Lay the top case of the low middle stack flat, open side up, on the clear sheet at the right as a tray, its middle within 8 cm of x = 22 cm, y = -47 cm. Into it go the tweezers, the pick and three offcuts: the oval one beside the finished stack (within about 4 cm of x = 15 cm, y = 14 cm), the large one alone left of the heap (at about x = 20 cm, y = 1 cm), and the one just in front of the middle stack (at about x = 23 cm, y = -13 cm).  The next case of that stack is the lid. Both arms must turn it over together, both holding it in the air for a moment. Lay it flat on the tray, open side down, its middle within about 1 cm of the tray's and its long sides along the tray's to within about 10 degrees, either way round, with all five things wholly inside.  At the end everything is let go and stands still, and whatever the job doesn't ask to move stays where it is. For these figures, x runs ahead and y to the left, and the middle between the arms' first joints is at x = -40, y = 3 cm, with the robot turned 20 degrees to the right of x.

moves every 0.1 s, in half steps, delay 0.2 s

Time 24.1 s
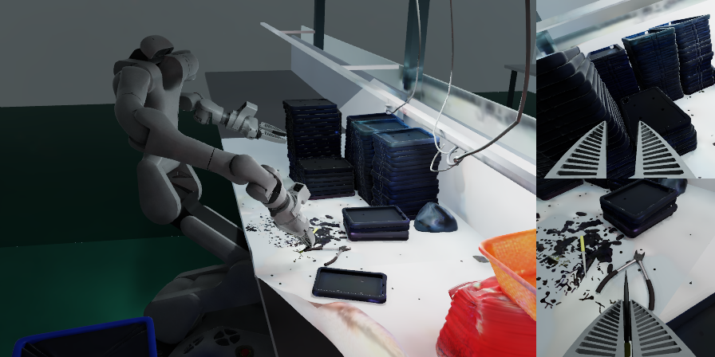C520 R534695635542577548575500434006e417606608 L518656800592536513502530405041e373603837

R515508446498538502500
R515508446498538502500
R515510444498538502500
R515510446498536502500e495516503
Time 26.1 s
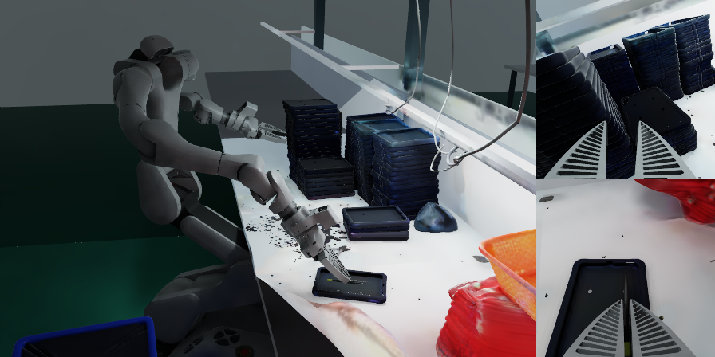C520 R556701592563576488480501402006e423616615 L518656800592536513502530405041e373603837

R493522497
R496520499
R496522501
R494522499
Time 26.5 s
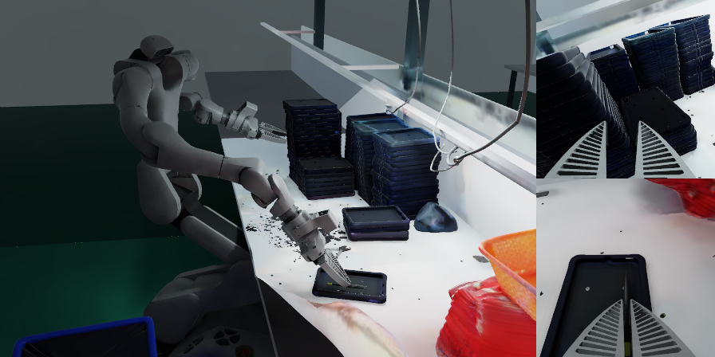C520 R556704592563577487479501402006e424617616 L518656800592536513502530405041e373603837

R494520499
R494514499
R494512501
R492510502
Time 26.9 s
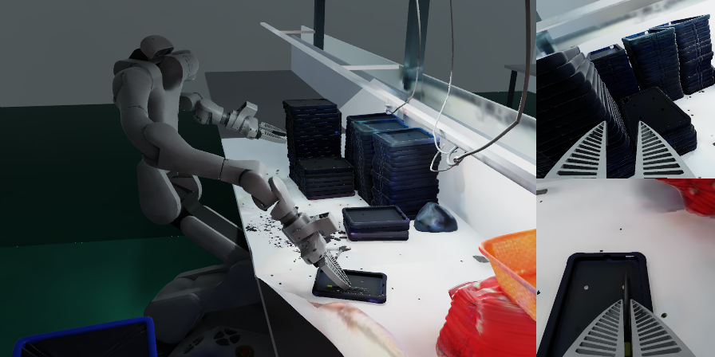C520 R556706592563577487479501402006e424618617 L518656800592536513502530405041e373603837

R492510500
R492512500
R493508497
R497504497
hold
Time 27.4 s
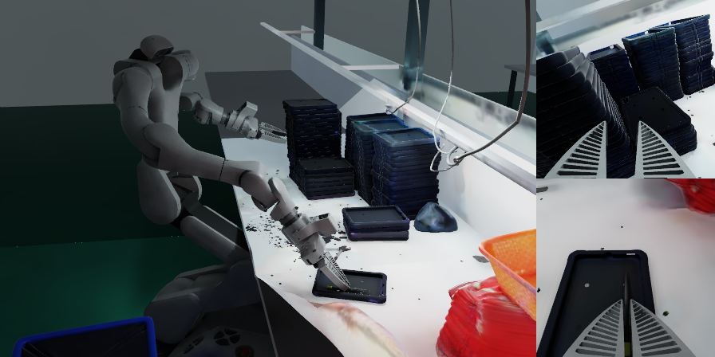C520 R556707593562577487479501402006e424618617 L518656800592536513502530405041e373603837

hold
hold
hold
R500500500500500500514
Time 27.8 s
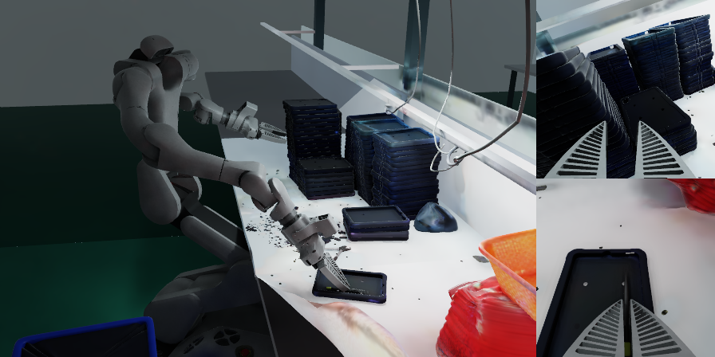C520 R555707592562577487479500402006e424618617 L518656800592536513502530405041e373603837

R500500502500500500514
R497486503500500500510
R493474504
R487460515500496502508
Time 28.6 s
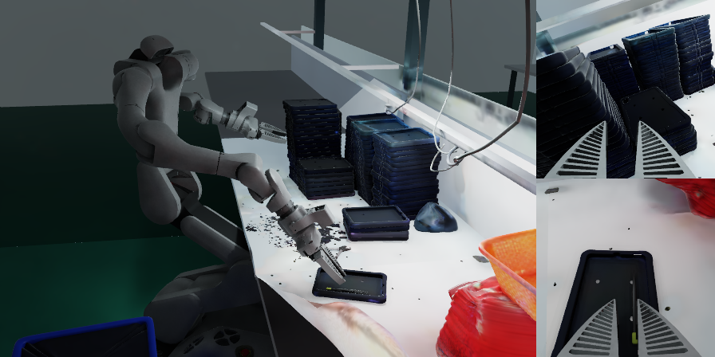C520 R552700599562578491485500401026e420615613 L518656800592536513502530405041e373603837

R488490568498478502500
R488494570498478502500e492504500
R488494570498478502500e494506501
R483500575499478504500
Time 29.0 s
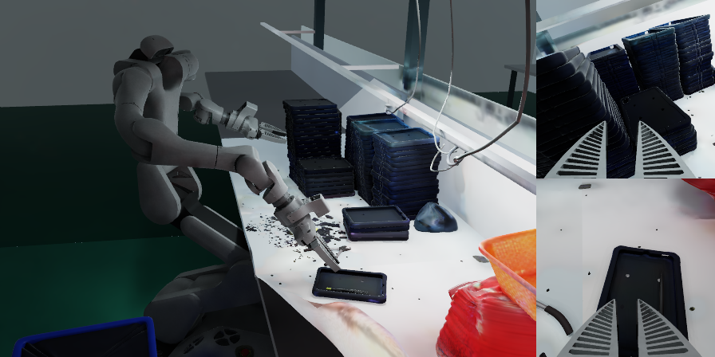C520 R550698610562579498498498400026e418614612 L518656800592536513502530405041e373603837

R481500574499478504500
R485498573498478502500
R488494570498478502500
R488494570498478502500
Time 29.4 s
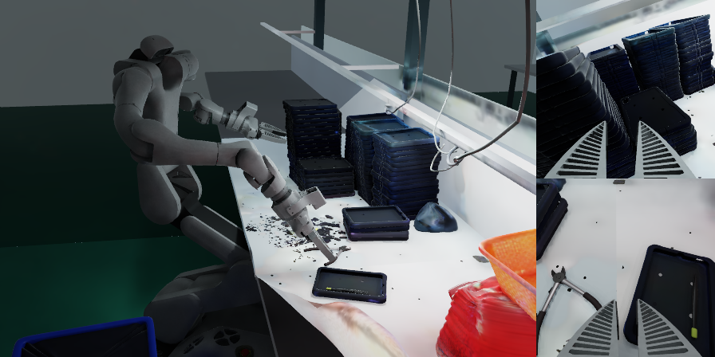C520 R548698625560580506513497401026e418614612 L518656800592536513502530405041e373603837

R489490572498478502500
R489492574498476502500
R489492574498476502500e514510509
R489492574498478502500e515512511
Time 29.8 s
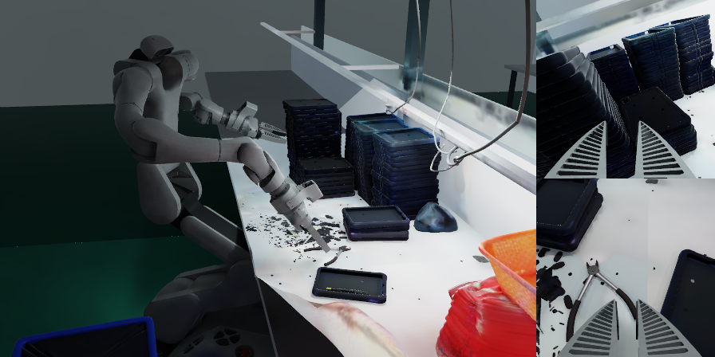C520 R544698640556581515530497405026e419614612 L518656800592536513502530405041e373603837

R484500579499478504500
R482500578499478504500
R487494574498478502500
R489492574498478502500
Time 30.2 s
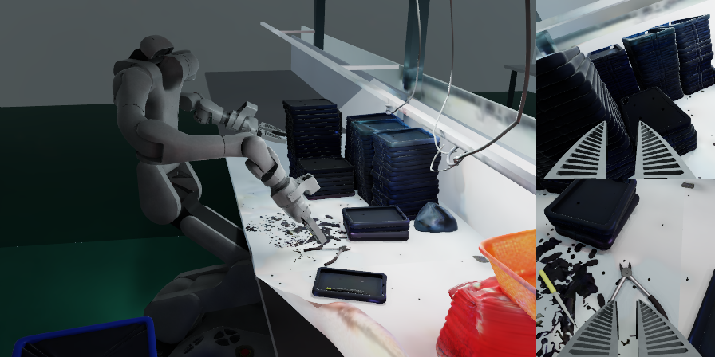C520 R542698652552583521543496410026e421615614 L518656800592536513502530405041e373603837

R489492574498476502500
R491490573498476502500
R491490573498478502500e527506519
R492488575498478500500e527508521
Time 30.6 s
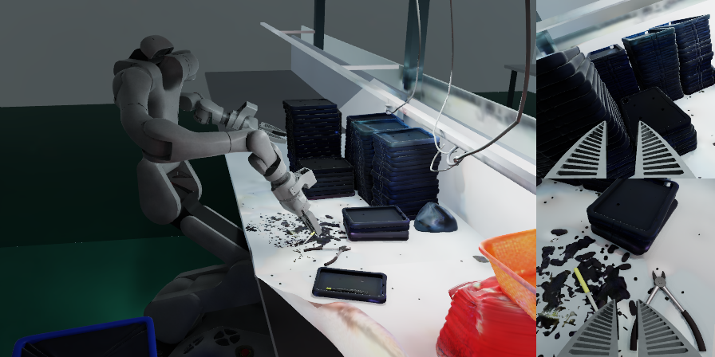C520 R539697666547584528556496417026e425615615 L518656800592536513502530405041e373603837

R486494579498478502500
R482498578499478504500
R489492574498478502500
R491490572498478500500
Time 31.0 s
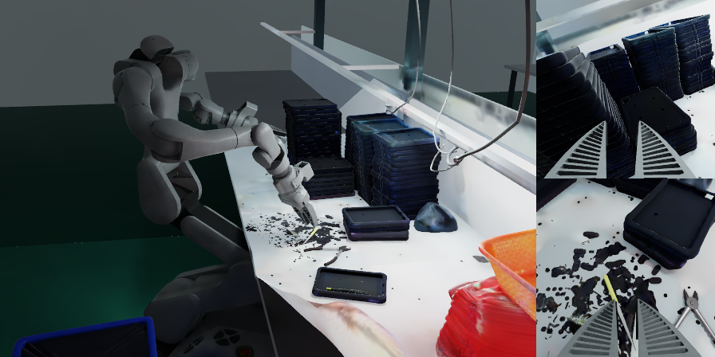C520 R536697682540585534570497428026e431615619 L518656800592536513502530405041e373603837

R491490572498478502500
R491490572498478502500
R493490571498478502500
R491490572498478502500
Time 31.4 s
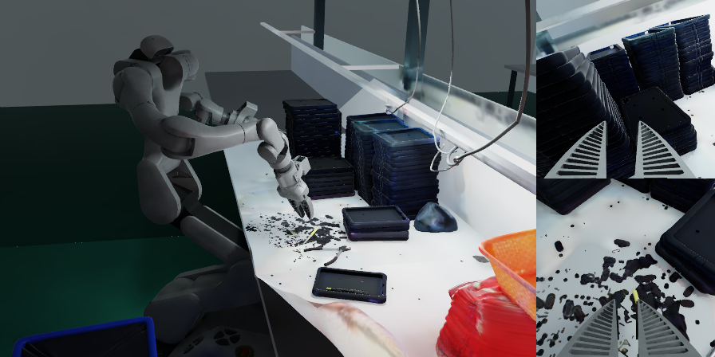C520 R534696695533586538579497438026e437614623 L518656800592536513502530405041e373603837

R493488573498476500500e536500535
R494488575498476500500e535500538
R488490576498478502500
R487494574498478502500
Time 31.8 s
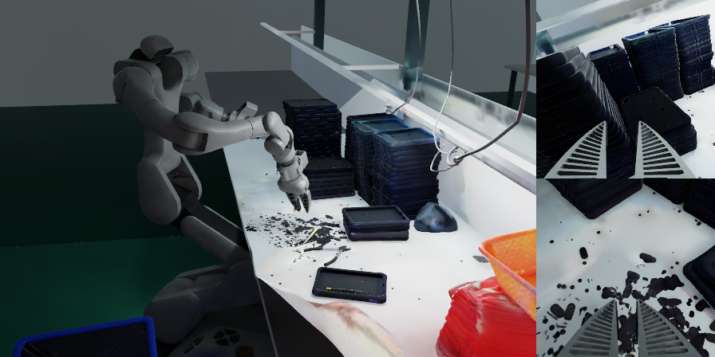C520 R532695710525587542588498453026e445613630 L518656800592536513502530405041e373603837

R491490573498478500500
R492488575498478500500
R492488575500478502500
R494492575500478502500
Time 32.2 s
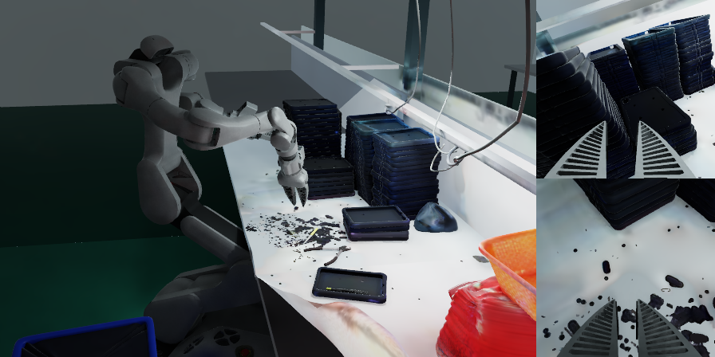C520 R529696722517588543594499465026e451612636 L518656800592536513502530405041e373603837

R493496573498478500500
R497514564498484500500e520512555
R501526553500490500500e510522549
R494528540
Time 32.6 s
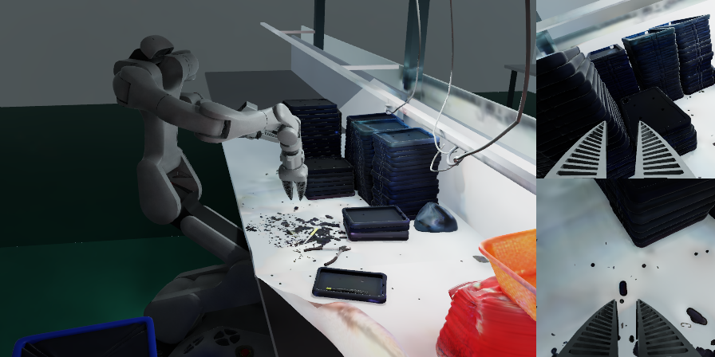C520 R527696736510589544598499480026e457611646 L518656800592536513502530405041e373603837

R496526528
R500526518
R501526516
R501520514
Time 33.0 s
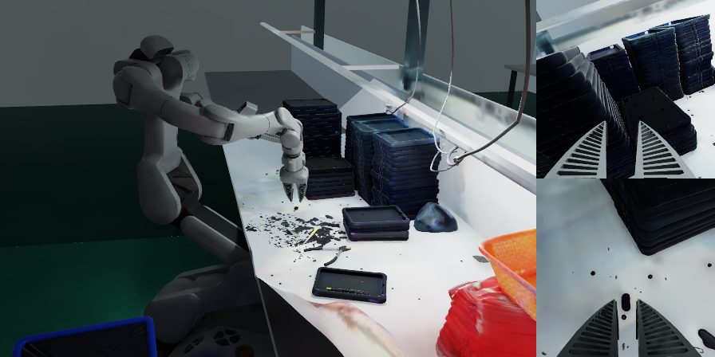C520 R527701742508589545598500482026e458614652 L518656800592536513502530405041e373603837

R501516512
R502512510
R502510508
R502510508
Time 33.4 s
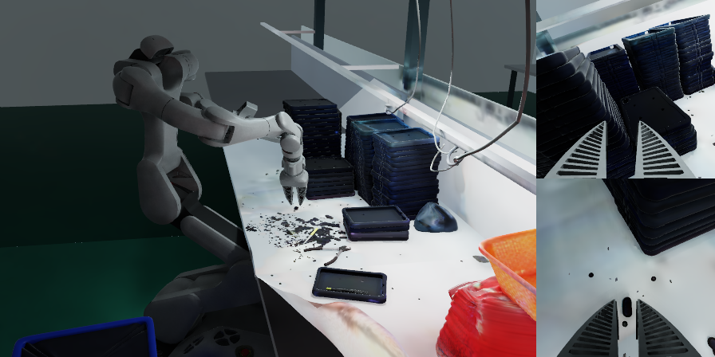C520 R527705744508589545598501482026e457615655 L518656800592536513502530405041e373603837

R501510506
R501510506
R503508505
R503504505
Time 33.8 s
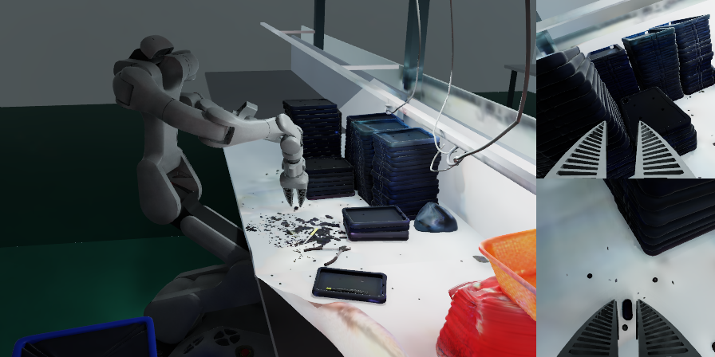C520 R527707745508589545598501482026e457616656 L518656800592536513502530405041e373603837

R501502504
hold
hold
hold
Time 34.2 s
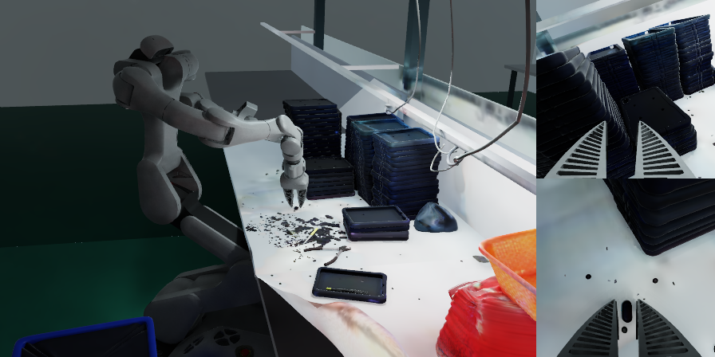C520 R528708745508589545598500482026e457617657 L518656800592536513502530405041e373603837

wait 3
R500502500500496500500
R500504500500492500500
R502502500500494500500
R504500499
R502502500
hold
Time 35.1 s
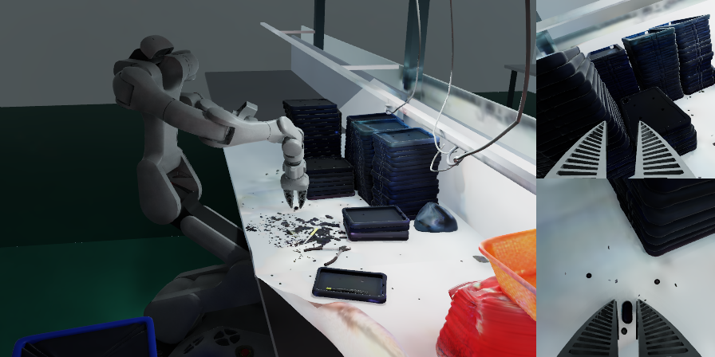C520 R528709746507589545599500485026e458617657 L518656800592536513502530405041e373603837

R502502498500498500495
R502502498500498500495
hold
hold
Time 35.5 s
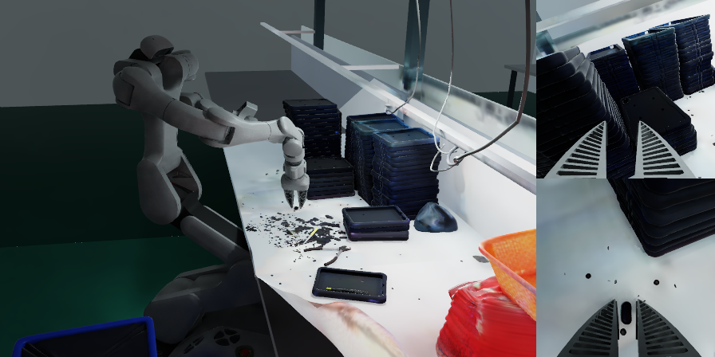C520 R528709746506589546599500486022e458617657 L518656800592536513502530405041e373603837

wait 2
R499502496498500500488
R499502496498500500488
R499502496498500500494
hold
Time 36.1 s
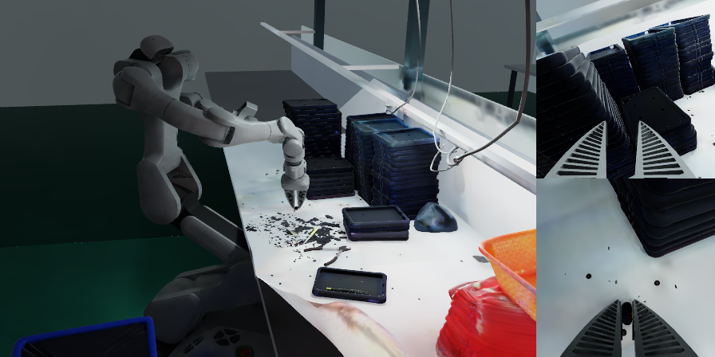C520 R528709746506589546599500486012e458617658 L518656800592536513502530405041e373603837

hold
hold
R501494494
R500488490
R499476486
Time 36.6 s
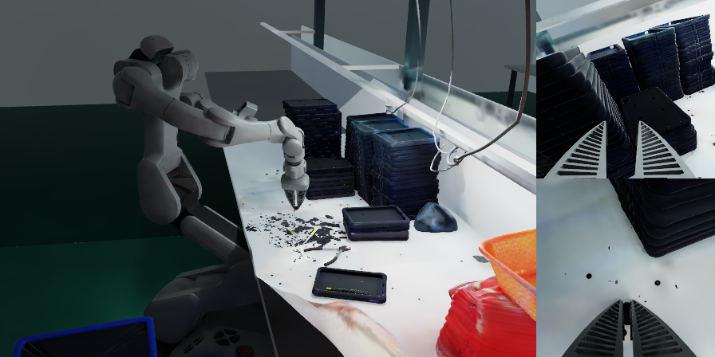C520 R528709746506589545599500486009e458616657 L518656800592536513502530405041e373603837

R501466484
R503454477
R508446470
R511446467
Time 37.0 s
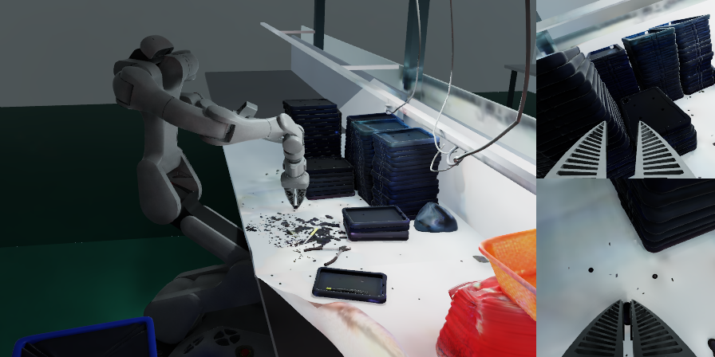C520 R527704741506590544599500486009e458614654 L518656800592536513502530405041e373603837

R511450467
R508466482
R505482495
R499490506
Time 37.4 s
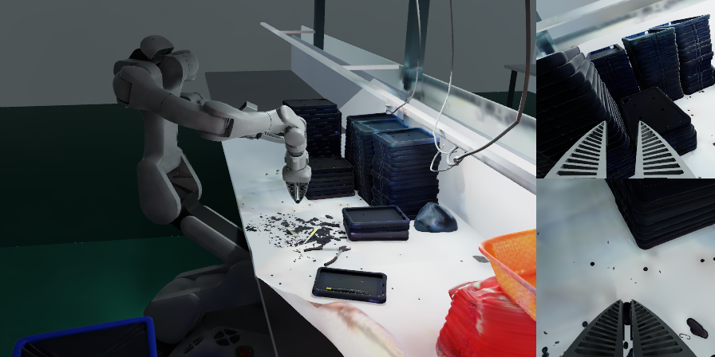C520 R529697735506590544599500486009e458610649 L518656800592536513502530405041e373603837

R499492506
R499492506
R501494504
R501496504
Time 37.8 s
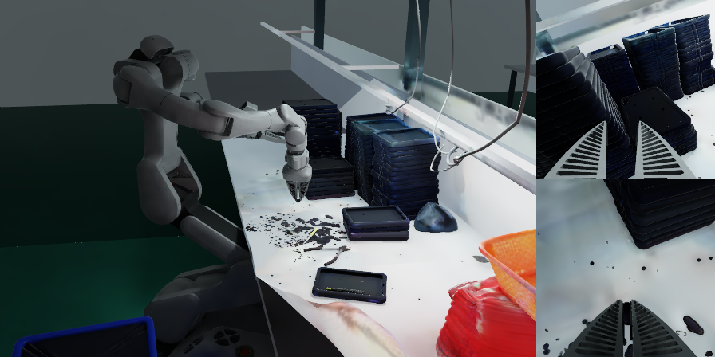C520 R529696735506589544599500486009e458609648 L518656800592536513502530405041e373603837

hold
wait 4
R502498481502508500500
R504498462502514498500
R507506437500520498500
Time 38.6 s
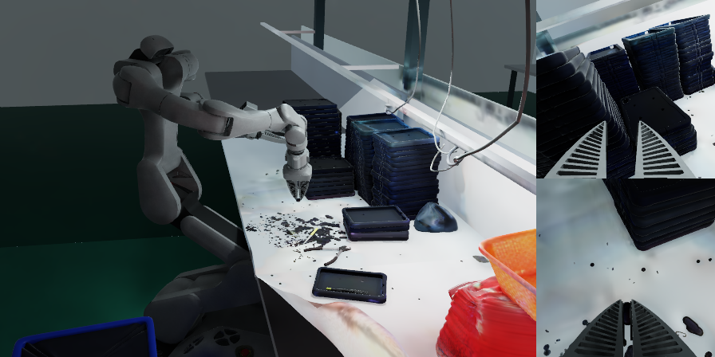C520 R529694735507589546599500485009e457609646 L518656800592536513502530405041e373603837

R505510427500524500500
R506508423500526500500
R504510421500526500500
R504510421500526500500
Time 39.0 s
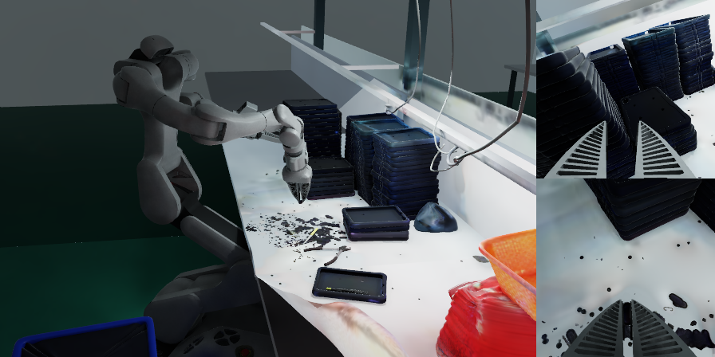C520 R531694723515588545595499470009e452611638 L518656800592536513502530405041e373603837

R504512421500526500500e456530466
R504510421500526498500e457532470
R499518420500526500500
R498516423500526502500
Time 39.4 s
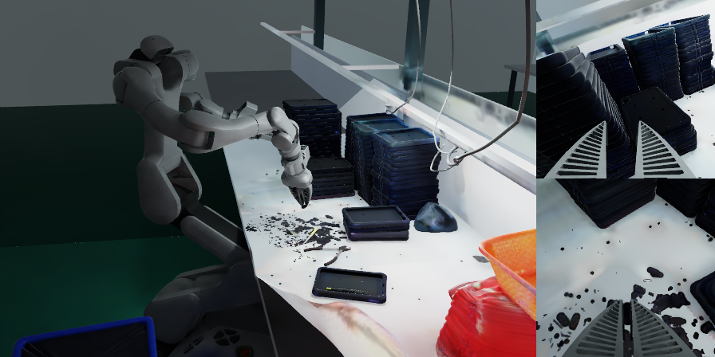C520 R534693711523587543590498456009e446614632 L518656800592536513502530405041e373603837

R502512422500526500500
R500512424500526500500
R498514423500526500500
R498514423498526500500
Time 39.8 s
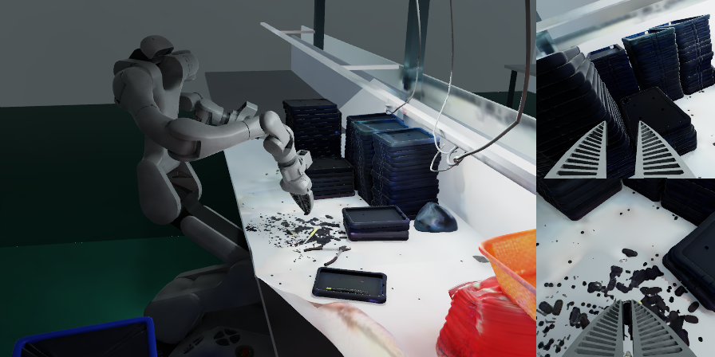C520 R536693696532586539580497441009e439617627 L518656800592536513502530405041e373603837

R498514423498526500500
R498514425500526500500
R498514425500524502500
R498516425500524502500
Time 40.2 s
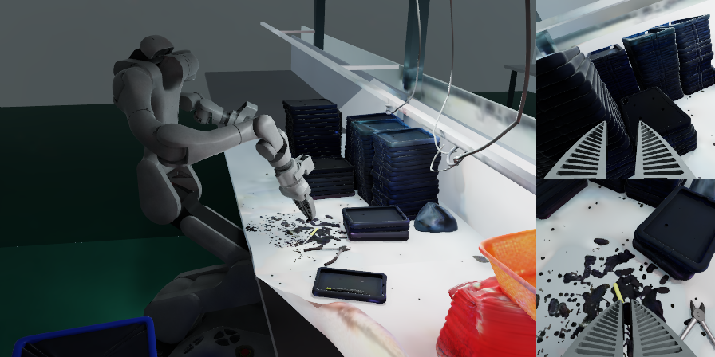C520 R538693680541585532567496426009e432620623 L518656800592536513502530405041e373603837

R500512422500526500500
R498514423500526500500e472502484
R496516425500526502500e474498483
R503510420498526500500
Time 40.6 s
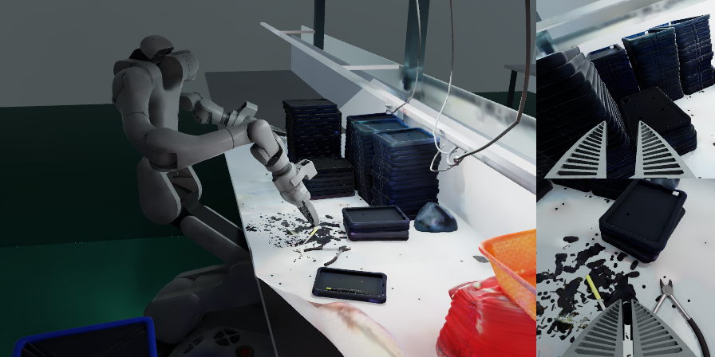C520 R539693668546585527555497416009e427622621 L518656800592536513502530405041e373603837

R506508421500526498500
R500512424500524500500
R500514424500526500500
R502510424500526500500
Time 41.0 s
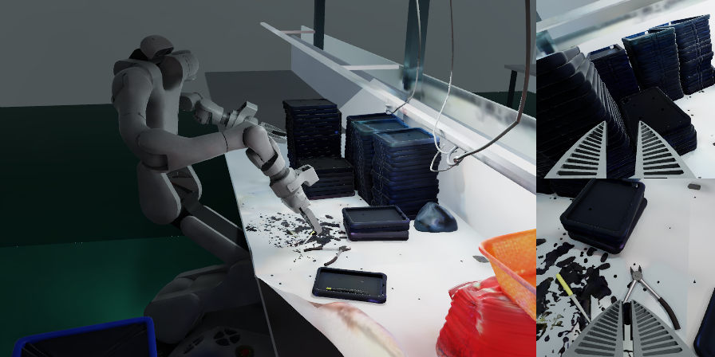C520 R541693652551584519538498407009e423622619 L518656800592536513502530405041e373603837

R499514427500524500500e484498491
R501512426500524500500e486494491
R504508421500526500500
R506502421500526500500
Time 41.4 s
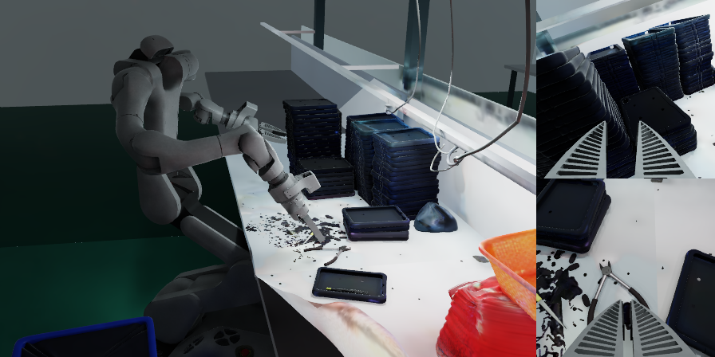C520 R542694638554583510521498402009e420623618 L518656800592536513502530405041e373603837

R502508424500526500500
R502510426500526500500
R503510428500526500500
R503510430500524500500
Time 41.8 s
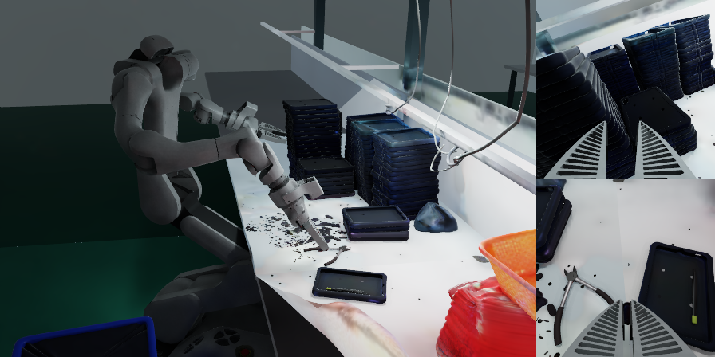C520 R544693623556583501503499400009e419623617 L518656800592536513502530405041e373603837

R503512430502524498500
R505526438502522498500
R504538450500518500500
R501534465500512502500
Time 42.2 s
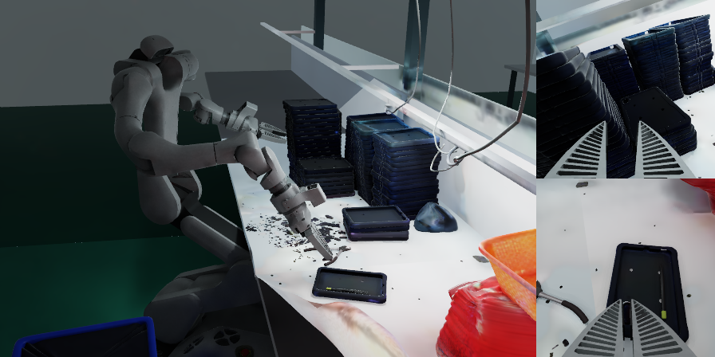C520 R546694609557581492487500401009e419624618 L518656800592536513502530405041e373603837

R500534480498506502500
R499536488498504502500
R503532495
R501528494
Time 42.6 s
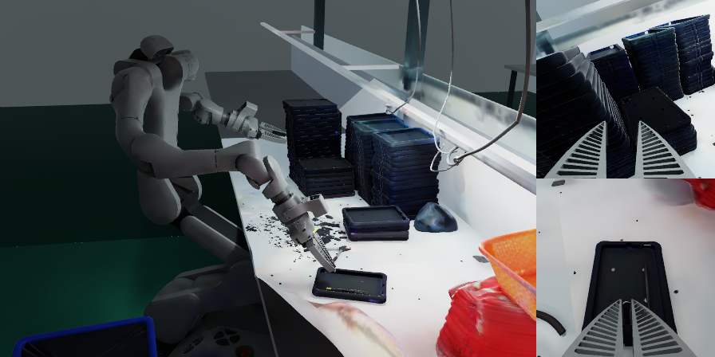C520 R547700604557582489480500402009e420626620 L518656800592536513502530405041e373603837

R499524496
R500518498498502500500
R500516500
R498518498
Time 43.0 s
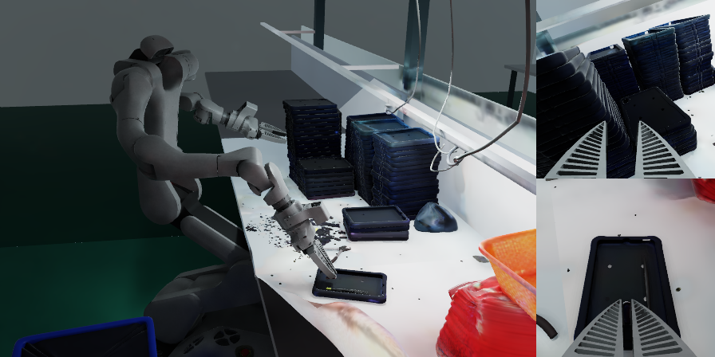C520 R548703603557582489479500402009e421627621 L518656800592536513502530405041e373603837

R495520497
R494522501
R494520501
R494516501
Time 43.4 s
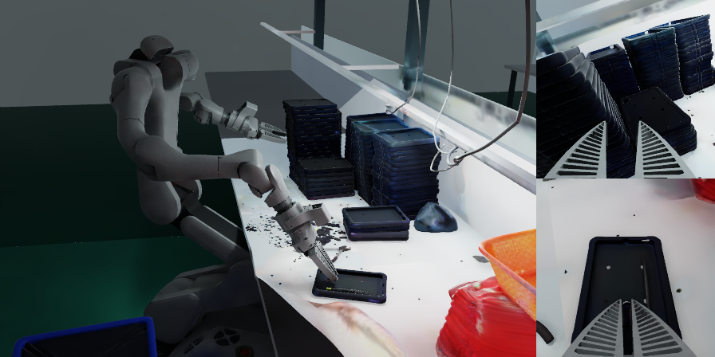C520 R548705603557581488479500402009e421627622 L518656800592536513502530405041e373603837

R494512501
R494510501
R494510501
R494510501
R496506501
